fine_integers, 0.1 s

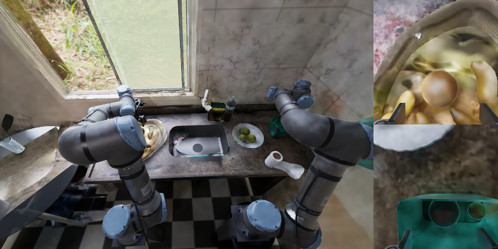R 571 -682 230, -15 2 -99, 98 -14 -15, 81. L 597 350 236, 0 0 -100, -26 -97 0, 88. Camera -100 15 1060, 64 -2 -77, -3 -100 -1
57133,-68223,23040,-22891,-19837,1529,8067,59671,34972,23638,-31151,4064,15,8760

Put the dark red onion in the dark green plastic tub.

57335,-68217,25540,-22909,-19865,1479,8722,59674,34970,23636,-31154,4063,19,8760
